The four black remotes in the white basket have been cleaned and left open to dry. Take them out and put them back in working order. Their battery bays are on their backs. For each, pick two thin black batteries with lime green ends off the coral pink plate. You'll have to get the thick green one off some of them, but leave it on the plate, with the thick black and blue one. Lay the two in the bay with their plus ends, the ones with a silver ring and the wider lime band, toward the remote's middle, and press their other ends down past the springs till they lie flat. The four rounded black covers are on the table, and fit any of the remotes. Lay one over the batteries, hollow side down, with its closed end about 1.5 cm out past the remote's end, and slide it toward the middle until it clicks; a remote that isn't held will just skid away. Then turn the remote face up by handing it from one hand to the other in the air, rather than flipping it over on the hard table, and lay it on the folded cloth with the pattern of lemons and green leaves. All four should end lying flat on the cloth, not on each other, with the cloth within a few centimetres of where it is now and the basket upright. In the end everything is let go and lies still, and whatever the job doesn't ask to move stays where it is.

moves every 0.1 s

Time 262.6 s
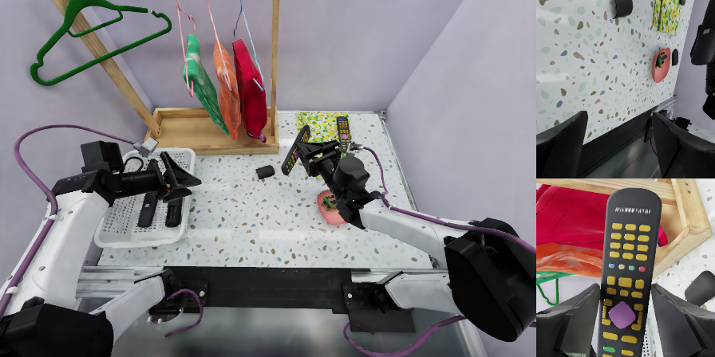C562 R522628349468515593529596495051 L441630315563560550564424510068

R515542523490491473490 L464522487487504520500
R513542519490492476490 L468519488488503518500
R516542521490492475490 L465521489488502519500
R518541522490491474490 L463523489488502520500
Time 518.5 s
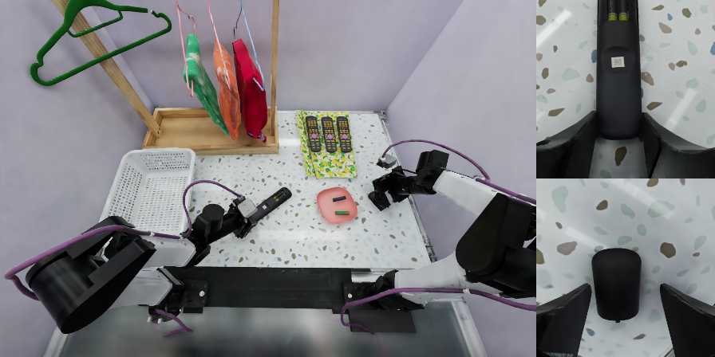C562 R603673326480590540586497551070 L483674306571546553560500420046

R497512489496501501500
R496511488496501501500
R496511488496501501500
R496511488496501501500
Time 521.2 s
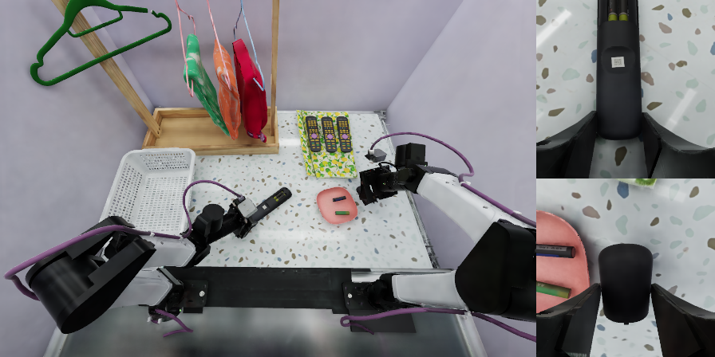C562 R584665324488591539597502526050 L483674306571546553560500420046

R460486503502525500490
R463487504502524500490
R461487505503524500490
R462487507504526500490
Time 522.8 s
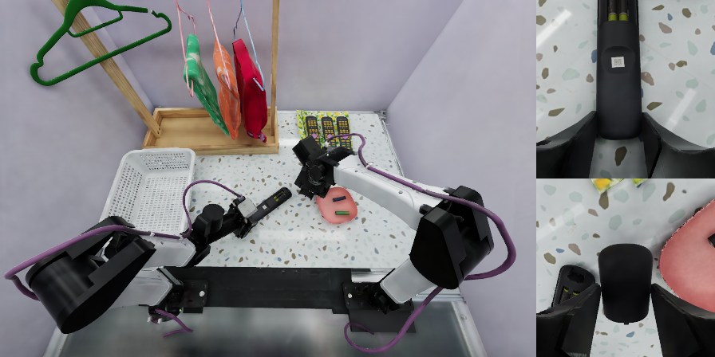C562 R532661328516592537587505451050 L483674306571546553560500420046

R465494504502523498490
R467497502502522498490
R474499501502520498490
R478499500502518497490
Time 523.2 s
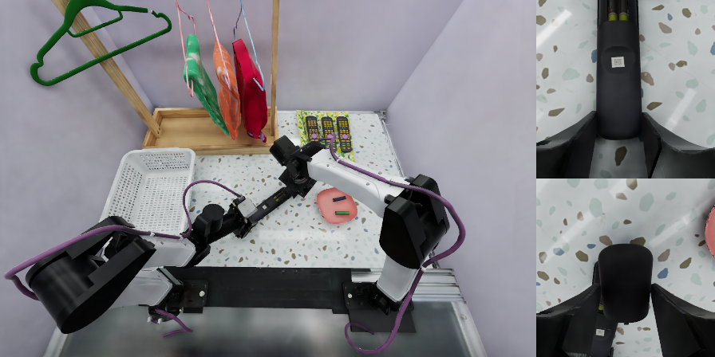C562 R520663329521592533576506435050 L483674306571546553560500420046

R482499500502515497490
R486497500502512497490
R491498500502510497490
R495499501502508496490
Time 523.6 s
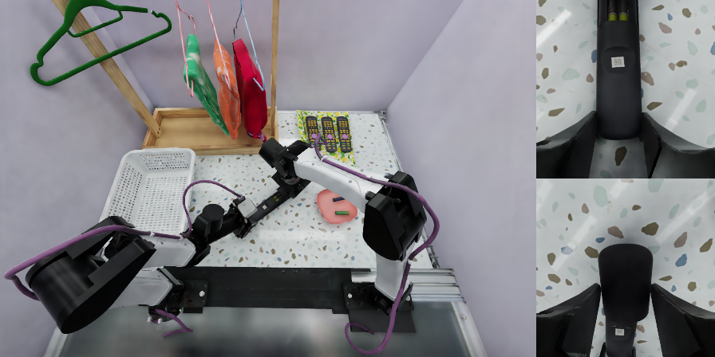C562 R515665329524592530568506427050 L483674306571546553560500420046

R496500501503506496490
R496500501503505496490
R495500500503504497490
R494499501503504497490
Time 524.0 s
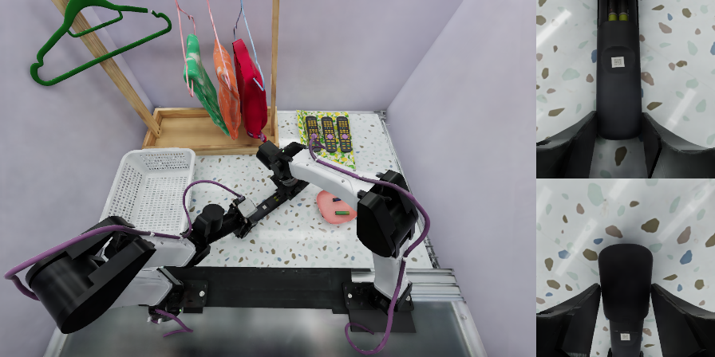C562 R513667329527592529563506423050 L483674306571546553560500420046

R495498502503503497490
R496496502502502497490
R498494502502500497490
R499493502502500497490
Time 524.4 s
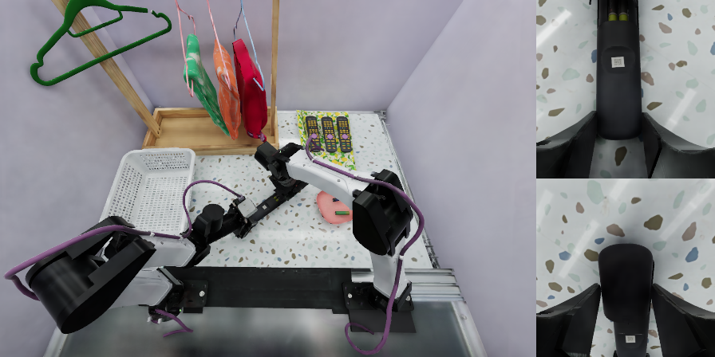C562 R512669329527592528561506421050 L483674306571546553560500420046

R500493501502499496490
R500493501502499496490
R500493501502499496490
R500494501502499497490
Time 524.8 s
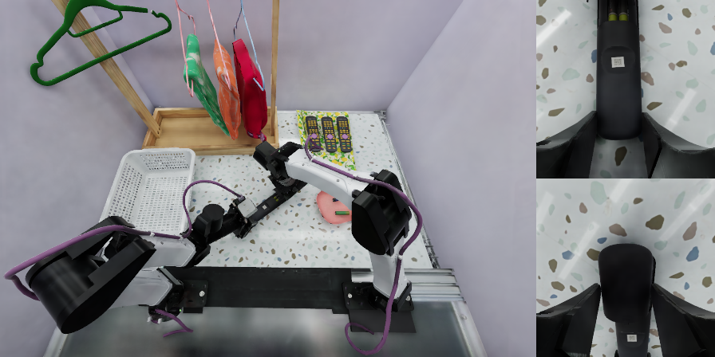C562 R512667330528591529561506421050 L483674306571546553560500420046

R501496499
R502499499
hold
hold
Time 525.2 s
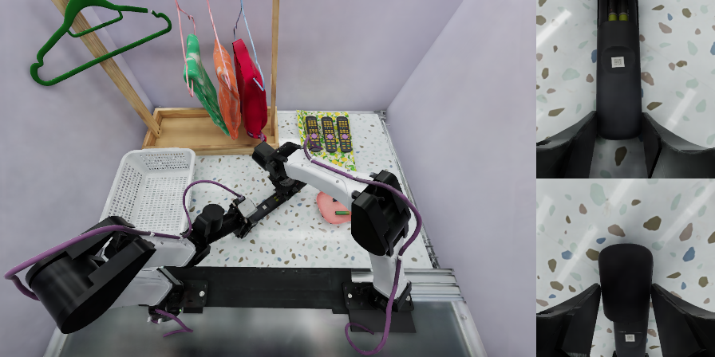C562 R513667330530591530562505421050 L483674306571546553560500420046

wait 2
R498502500
R497505500500500500490
R497506500
R498508500499500499490
R498508500
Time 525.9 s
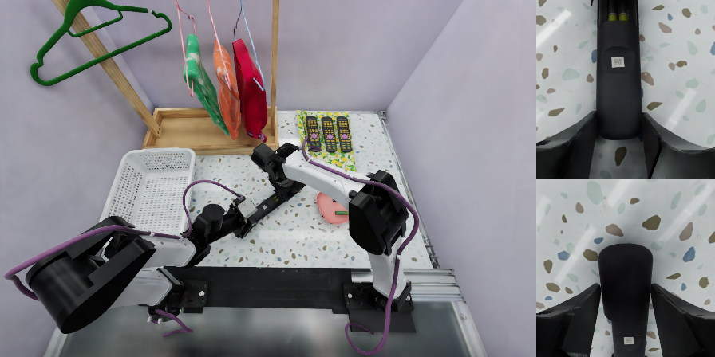C562 R512669329531590529562504421050 L483674306571546553560500420046

R499507501
R499506501499500499490
R499504501
R499504501
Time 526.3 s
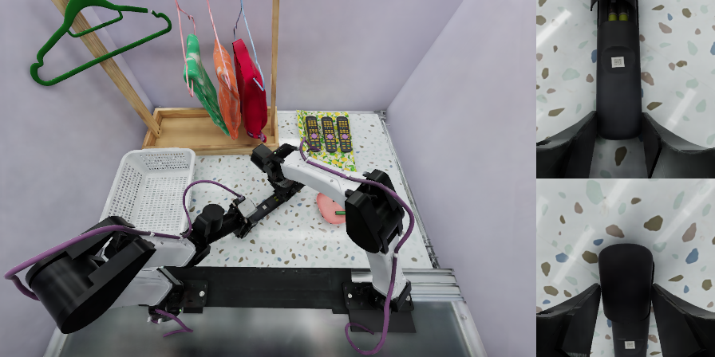C562 R512670329532590528562503421050 L483674306571546553560500420046

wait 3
R501503499
R502506499499500499490
R502507499
R502509498
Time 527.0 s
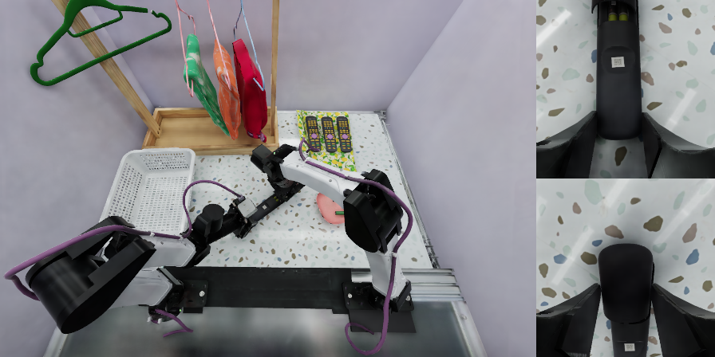C562 R512671329533590528562502421050 L483674306571546553560500420046

R502510498498500498490
R502511498
R503512498
R502508498
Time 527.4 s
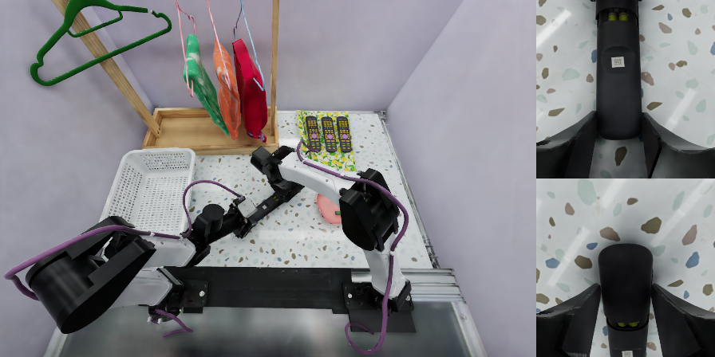C562 R513673329534590526562500421050 L483674306571546553560500420046

R501505499
R501505499
R501505499
R501504499
R501505499
R501504499
R501505499
R501504499
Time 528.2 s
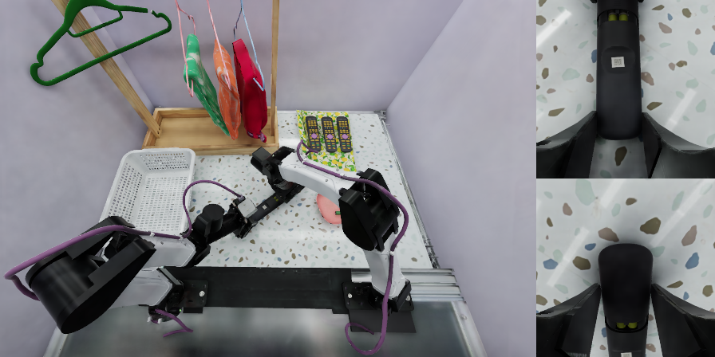C562 R513674329534590526562499421050 L483674306571546553560500420046

R501502500
R501502499
R502502499
R502502499
R502502499
R502502499
R502502499
R502502499
R502502499
R502502498499500499519
R502502499499500499519
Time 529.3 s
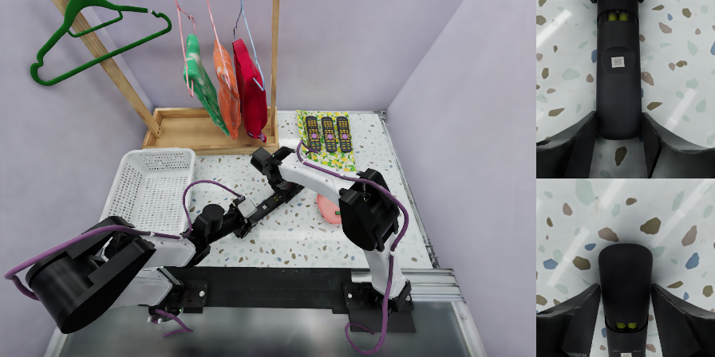C562 R513674329534590526562500421058 L483674306571546553560500420046

R501502499499500499518
hold
hold
R500498500
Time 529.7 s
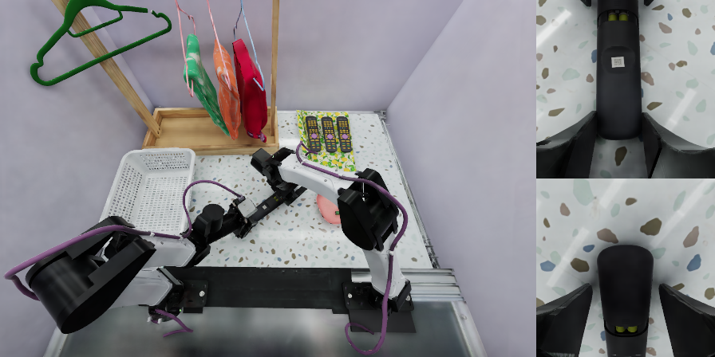C562 R513675329534590526562499421067 L483674306571546553560500420046

R500497500
R500483500
R500470500
R499462501503493502500
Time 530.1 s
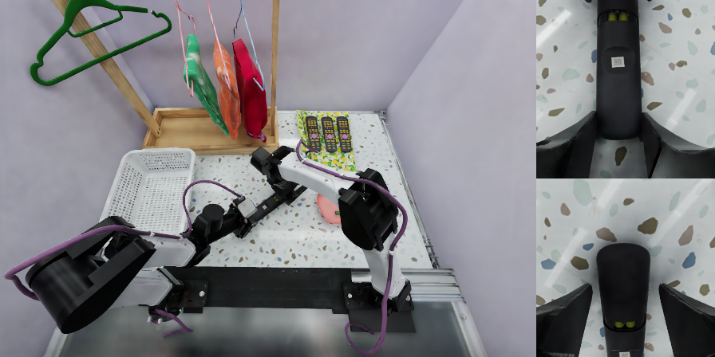C562 R513673328535590525562498421067 L483674306571546553560500420046

R499460501507486503500
R501461497509479504500 L500496500
R500459497512474505500 L500493500
R497461498514472506468 L500488498
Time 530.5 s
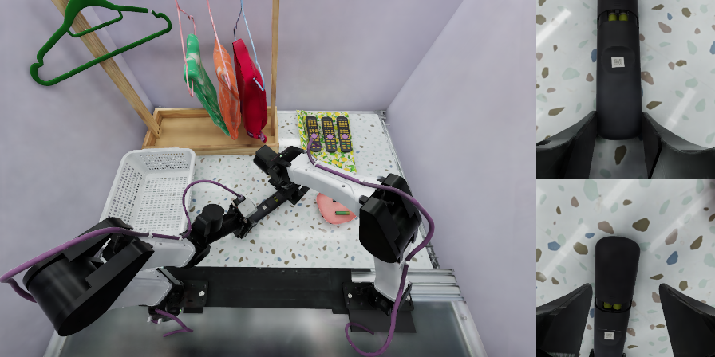C562 R515665326529589534573503432063 L483673305571546553560500420046

R496465499515471507468 L501485498500502500490
R497471496516471507478 L501484494501506500490
R497473495516470507500 L502483492502510499490
R496475494517470507500 L504483486503516498490
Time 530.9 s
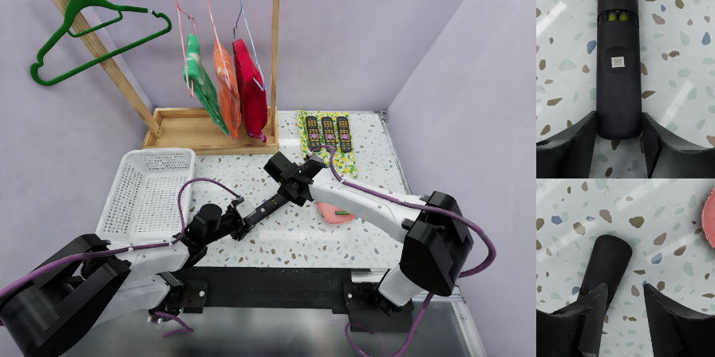C562 R518659321516586548587510452036 L481672302571550549558499418046

R494476494517470508500 L505483481503521497490
R493480492517470508500 L506485476504526496490
R492482490516469509500 L507488472504529496490
R490484489516468510500 L507491469504531496490
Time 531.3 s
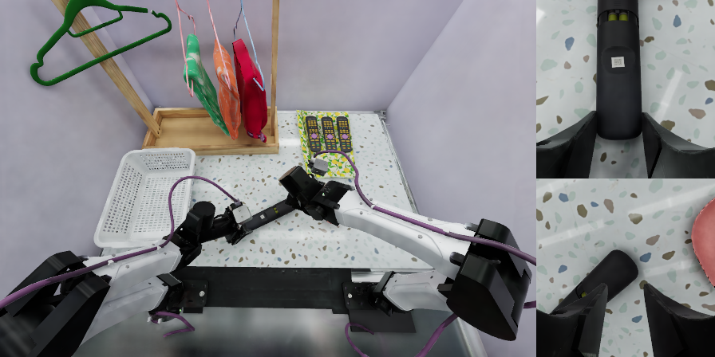C562 R522658316501580560596516477036 L480671297579550535542497409046

R489485488516468511500 L507492466503532496490
R488486488516468511500 L507492467504531495490
R488486488517467511500 L507491469504530494490
R487486488517467511500 L507492473504527494490
